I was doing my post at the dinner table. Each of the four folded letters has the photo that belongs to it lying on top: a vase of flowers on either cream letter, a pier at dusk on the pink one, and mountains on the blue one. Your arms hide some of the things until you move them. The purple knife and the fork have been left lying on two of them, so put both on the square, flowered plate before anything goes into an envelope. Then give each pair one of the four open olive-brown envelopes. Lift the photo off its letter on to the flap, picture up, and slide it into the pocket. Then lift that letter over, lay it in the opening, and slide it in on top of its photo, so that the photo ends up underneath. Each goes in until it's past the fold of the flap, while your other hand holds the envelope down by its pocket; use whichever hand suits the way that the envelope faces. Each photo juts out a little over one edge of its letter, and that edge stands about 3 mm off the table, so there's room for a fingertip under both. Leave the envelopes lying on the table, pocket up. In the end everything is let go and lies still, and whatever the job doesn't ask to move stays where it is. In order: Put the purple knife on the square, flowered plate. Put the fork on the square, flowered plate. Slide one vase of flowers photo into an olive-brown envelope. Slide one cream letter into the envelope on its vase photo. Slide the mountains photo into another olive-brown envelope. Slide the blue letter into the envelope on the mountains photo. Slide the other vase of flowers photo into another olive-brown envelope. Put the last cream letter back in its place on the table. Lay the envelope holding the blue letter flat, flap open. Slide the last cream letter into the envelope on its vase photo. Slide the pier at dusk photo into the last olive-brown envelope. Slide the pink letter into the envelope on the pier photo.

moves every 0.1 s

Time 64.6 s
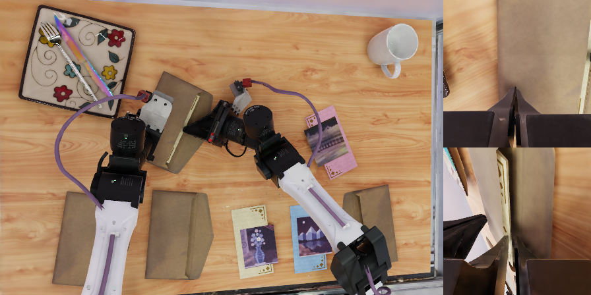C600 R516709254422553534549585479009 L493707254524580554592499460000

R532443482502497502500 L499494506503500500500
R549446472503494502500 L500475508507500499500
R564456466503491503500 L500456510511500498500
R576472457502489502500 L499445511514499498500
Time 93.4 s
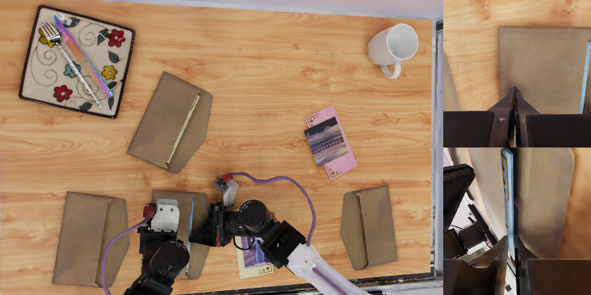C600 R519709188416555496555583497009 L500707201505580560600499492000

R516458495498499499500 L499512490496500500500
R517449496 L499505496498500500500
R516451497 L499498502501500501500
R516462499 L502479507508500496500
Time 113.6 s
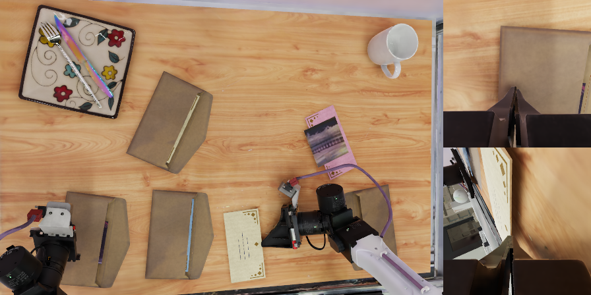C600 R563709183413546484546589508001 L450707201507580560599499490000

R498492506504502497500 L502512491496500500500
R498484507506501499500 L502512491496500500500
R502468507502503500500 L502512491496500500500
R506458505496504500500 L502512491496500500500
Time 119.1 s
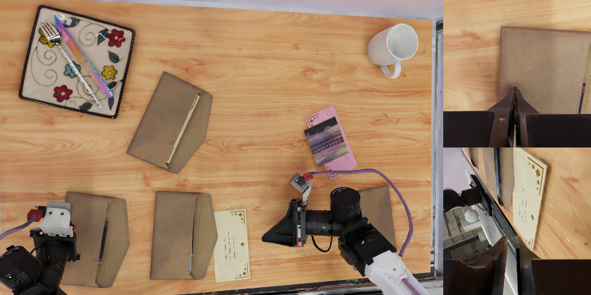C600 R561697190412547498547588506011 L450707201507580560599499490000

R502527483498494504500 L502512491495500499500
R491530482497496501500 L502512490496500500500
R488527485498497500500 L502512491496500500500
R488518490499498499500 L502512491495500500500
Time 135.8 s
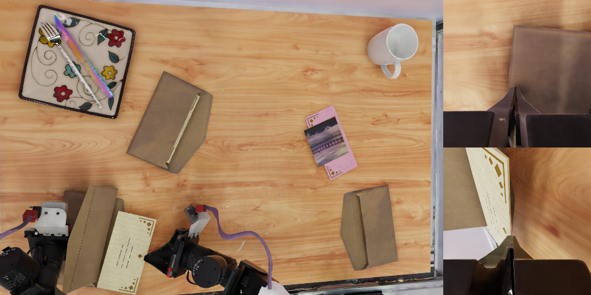C600 R493700180420556521555583486001 L446707201501579561600505492000

R512480506496482485499 L514510489495501494500
R501504515498487488499 L514510489495502494500
R498529507498491491499 L515511489494502494500
R494549499497493492499 L515511489494502494500
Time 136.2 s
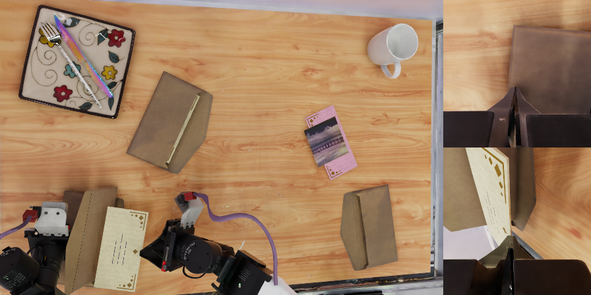C600 R490696186423562514562578491001 L446707201501579561600505492000

R496542496497495494499 L514510489494501494500
R494522497499496498499 L514510489495501494500
R493501498501496501499 L514510489495502494500
R493494498501496502499 L514510489495502494500
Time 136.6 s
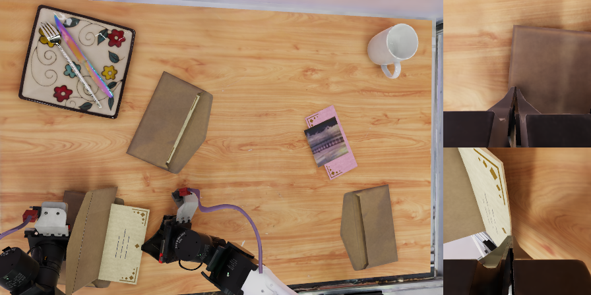C600 R491706186427568511567574489001 L446707201501579561600505492000

R494494498502496503499 L515511489494502494500
R494495498502497504499 L515511489494501494500
R494495498502497504499 L514510489494501494500
R494495499502497504499 L514510489495501494500
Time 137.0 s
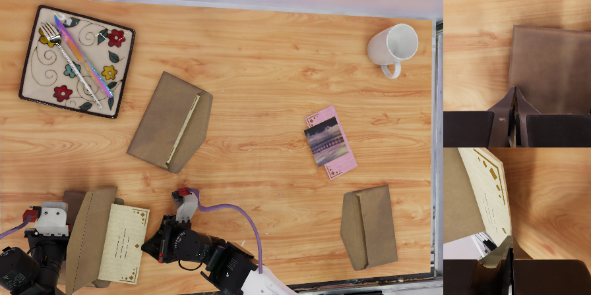C600 R491706186427568511567573489001 L446707201501579561600505492000

R494495499502497504499 L514510489495501494500
R494495498502497504499 L514510489495502494500
R494495499501497504499 L514511489494501494500
R495495499501498503499 L515511489494501494500
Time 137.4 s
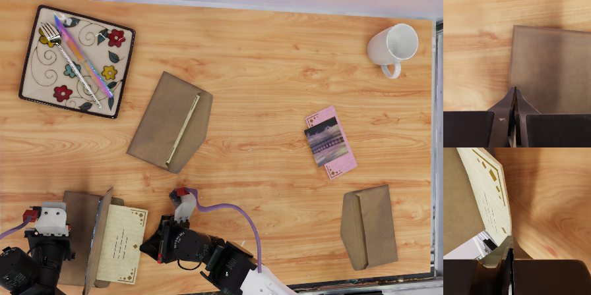C600 R490706186426566510566575491001 L446707201501579561600505492000

R498496499 L514510489494501494500
R498496499 L514510489494501494500
R498496499 L515510489495501494500
R498496499 L514510489495501494500
R498496499 L514510489495501494500
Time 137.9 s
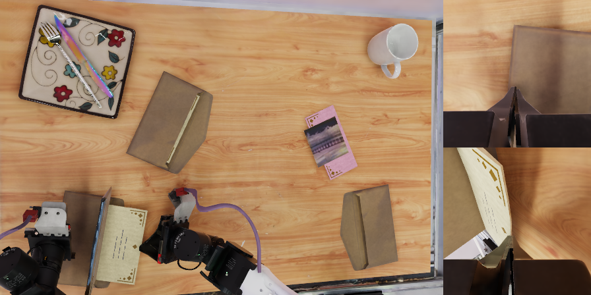C600 R490705185425566510565575492001 L446707201501579561600505492000

R499497500 L515511489494501494500
R499497500 L515511488494501494500
R499497500 L515511488494501494500
R499498500 L515511488494501494500
R499498500 L515511489494501494500
R499498500 L514511489494501494500
L514510489495501494500
L515511489495501494500
L515511489495501494500
L515511488494501493500
R500502500499499500500 L515511488494501493500
R501506499497498500500 L515511488494501493500
R499508500498498500500 L515511489494501493500
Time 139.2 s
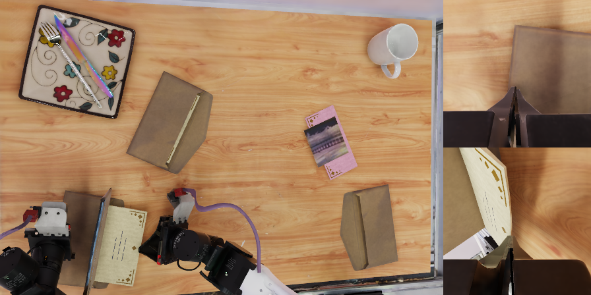C600 R489705184425565507565576492001 L446707201501579561600505492000

R498510502 L515510489495501493500
R499510504 L515510489495501493500
R501509506 L516511489494501493500
R502507508502503499500 L515510489494501493500
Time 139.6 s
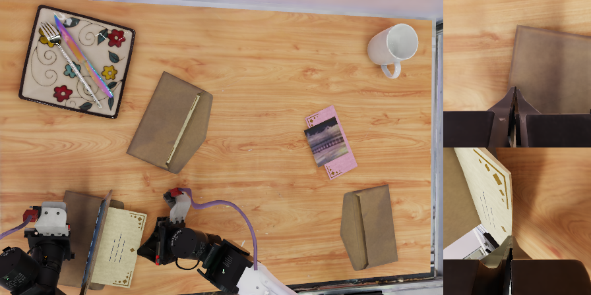C600 R488706183424565503565576492000 L446707201500579561600506492000

R502505508502503499500 L515510488494501493500
R502505508502503499500 L515510489495501493500
R502505508502503499500 L515510489495501493500
R502505508502503499500 L515510489495501493500
R502505508502503499500 L515510489495501493500
R502505507 L515510489495501493500
R502504507 L515510489495501493500
R502503506 L515510489495501493500
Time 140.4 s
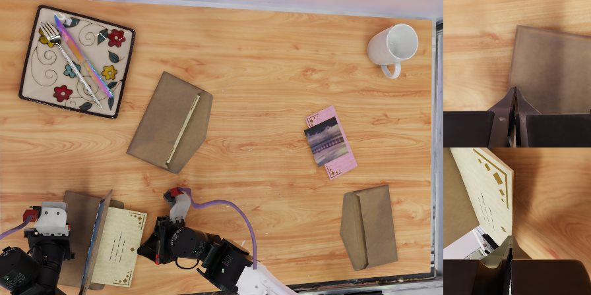C600 R488707183424565504565576492000 L446707201500579561600506492000

R501502505 L515510489495501493500
R501501504 L515510489495501493500
R501501503 L515510489495501493500
R501500502 L515510489495501493500
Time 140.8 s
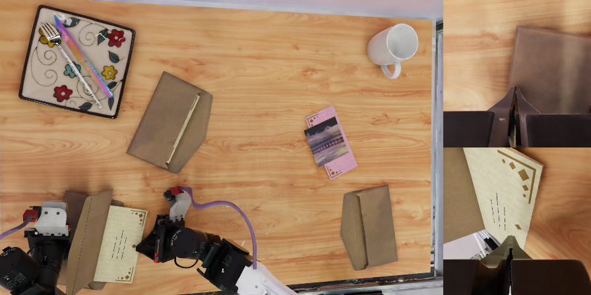C600 R487706186423563509563578493000 L446707201500579561600506492000

R503503497 L515510489495501493500
R508508492495498496500 L515510489495501493500
R509510490495497495500 L515510489495501493500
R509510491495498495500 L515510489495501493500
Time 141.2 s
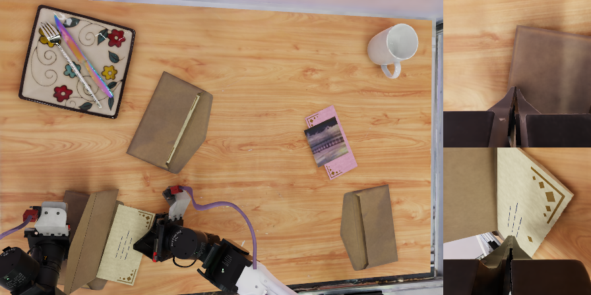C600 R486705187422562510562579494000 L446707201500579561600506492000

R510504491495498495500 L515510489495501493500
R511497491496498497500 L515510489495501493500
R514477492497498498500 L515510489495501493500
R517456493498498498500 L515510489495501493500
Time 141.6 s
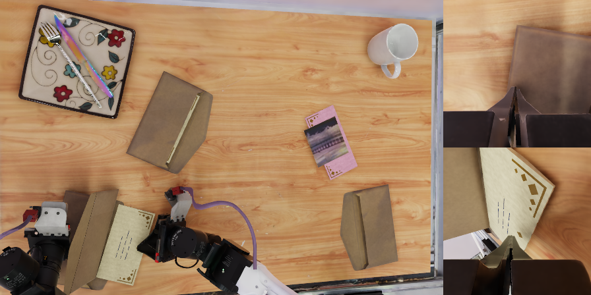C600 R489707185425566507565575492000 L446707201500579561600506492000

R518445494 L515510489495501493500
R516441496499499501500 L515510489495501493500
R513447498 L515510489495501493500
R513457499500499501500 L515510489495501493500
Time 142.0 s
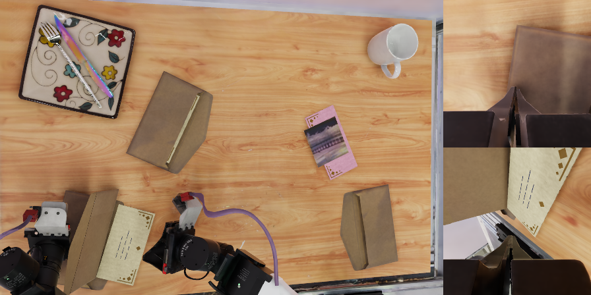C600 R492693184425566507565575491000 L446707201500579561600506492000

R509469499 L515510489495501493500
R505473501 L515510489495501493500
R502476501501499502500 L515510489495501493500
R500478502502499503500 L515510489495501493500
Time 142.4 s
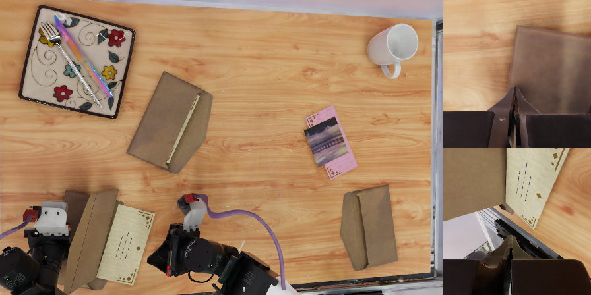C600 R494691183427568506567573490000 L446707201500579561600506492000

R499477503502499503500 L515510489495501493500
R499477503502499504500 L515510489495501493500
R499478503502499504500 L515510489495501493500
R499483502502499503500 L515510489495501493500
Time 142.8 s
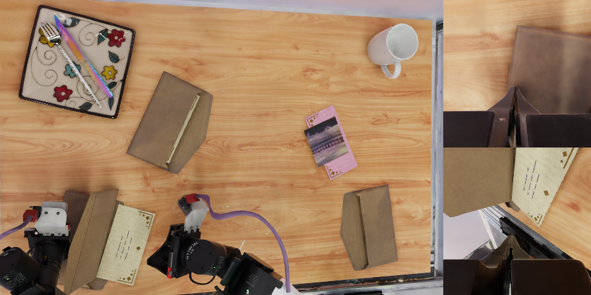C600 R494687184425566506565575491000 L446707201500579561600506492000

R499492501 L515510489495501493500
L515509489495501493500
R505506499503507508514 L515510489495501493500
R509506499507516518508 L515510489495501493500
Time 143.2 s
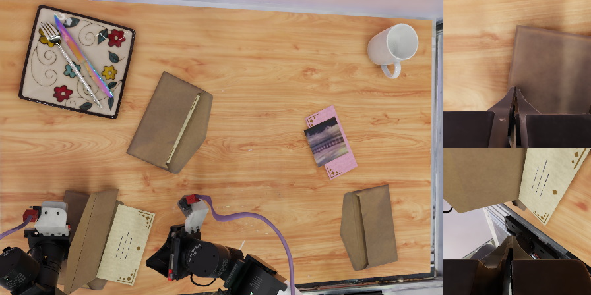C600 R495685183423563508563577492005 L446707201500579561600506492000

R513526494507519519511 L515510489495501493500
R508536494507520519500 L515510489495501493500
R492536497505513513500 L515510489495501493500
R485538499502508507500 L515510489495501493500
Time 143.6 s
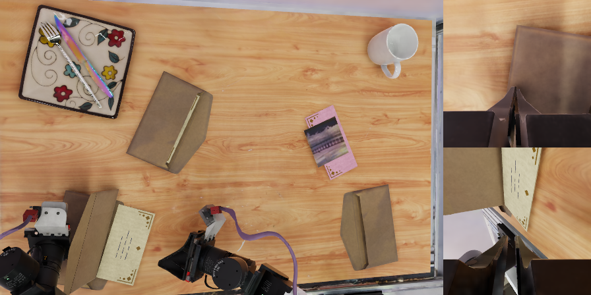C600 R500696180419554520553584489011 L446707201500579561600506492000

R482538505500506501500 L515509489495501493500
R484541506498505496500 L515510489495501493500
R483529505498504496500 L515510489495501493500
R481518504499503498500 L515510489495501493500
